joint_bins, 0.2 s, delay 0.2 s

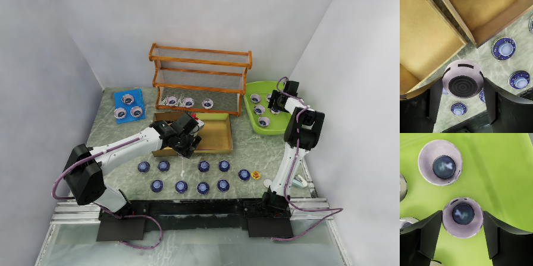R joints -17 133 100 -13 1 1, 556 -475 39, 66 -22 -72, -31 -95 0, 64. L joints -49 91 70 -43 -6 -10, 239 53 124, 38 -26 -89, -60 -80 -3, 64. Camera -129 6 854, 53 -3 -85, -2 -100 2

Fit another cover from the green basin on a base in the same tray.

128 128 128 128 128 128 146 144 148 142 129 145 190 145
